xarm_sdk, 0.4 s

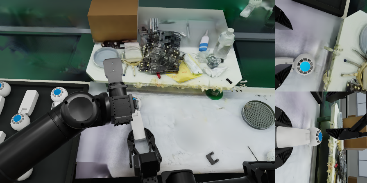R 419 -57 29, 96 -17 -24, -17 -98 0, 40. L 498 -17 102, 42 -8 -90, -20 -98 0, 69. Camera 153 51 743, 51 -20 -84, -36 -93 0
right.set_servo_cartesian([419.1, -56.8, 29.1, -179.4, -75.9, -10.6])
right.set_gripper_position(361)
left.set_servo_cartesian([497.6, -16.9, 102.1, -179.9, -25.3, -11.3])
left.set_gripper_position(624)

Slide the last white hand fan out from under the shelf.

right.set_servo_cartesian([419.1, -56.7, 29.0, -179.7, -75.9, -10.3])
right.set_gripper_position(0)
left.set_servo_cartesian([473.6, -55.8, 74.1, -179.9, -25.2, -10.8])
left.set_gripper_position(626)
